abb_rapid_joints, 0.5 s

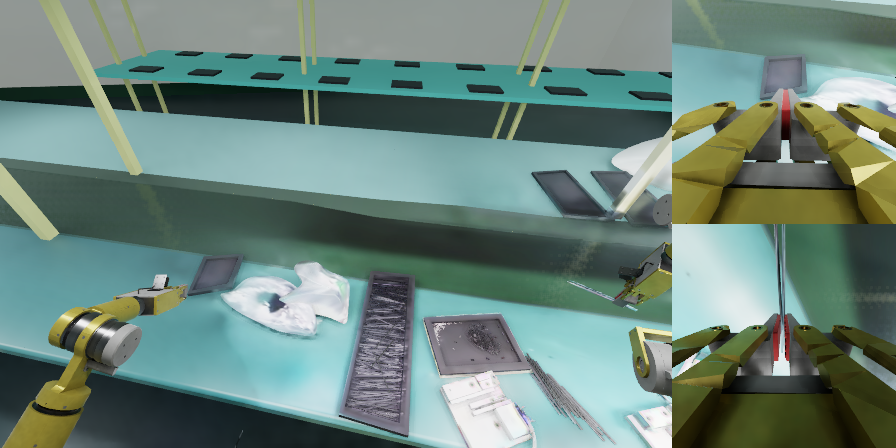R joints -52 65 -84 65 10 -96 113, 522 -773 170, 15 -16 -98, 74 -64 22, 4. L joints -84 -87 110 -123 15 73 -20, 556 426 170, 73 2 -69, 1 -100 -1, 0. Torso joints 348. Base. Camera 59 1 838, 76 0 -65, 0 -100 0
T_ROB_R: MoveAbsJ [-51.7,64.6,-83.6,65.2,9.5,-96.1,112.9], vmax, fine, tool0;
T_ROB_R: g_MoveTo 4.2;
T_ROB_L: MoveAbsJ [-84.3,-86.8,110.1,-123.3,15.5,73.0,-19.7], vmax, fine, tool0;
T_ROB_L: g_MoveTo 0.0;
Set_torso [348.0];
Set_base [0.0,0.0,0.0];

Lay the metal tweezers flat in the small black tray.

T_ROB_R: MoveAbsJ [-52.1,61.1,-109.6,70.6,24.1,-88.2,117.0], vmax, fine, tool0;
T_ROB_R: g_MoveTo 0.0;
